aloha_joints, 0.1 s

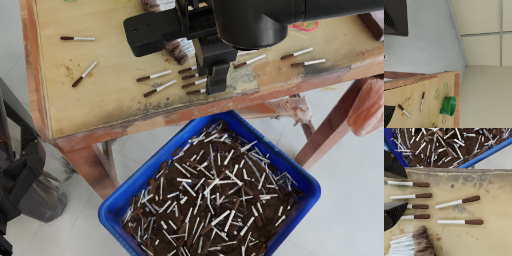R joints -109 -27 107 -99 -44 69 56, 482 -111 17, 0 -1 -100, 100 -7 0, 34. L joints 3 8 11 -157 15 77 -4, 472 234 103, 95 -14 -28, -14 -99 1, 94. Camera 152 51 609, 39 -15 -91, -36 -93 0
[0.047, 0.141, 0.184, -2.747, 0.267, 1.340, -0.070, 1.00, -1.899, -0.463, 1.868, -1.722, -0.768, 1.201, 0.982, 0.36]

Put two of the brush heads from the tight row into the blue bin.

[0.047, 0.141, 0.184, -2.747, 0.267, 1.340, -0.070, 1.00, -1.888, -0.468, 1.866, -1.721, -0.768, 1.196, 0.974, 0.34]
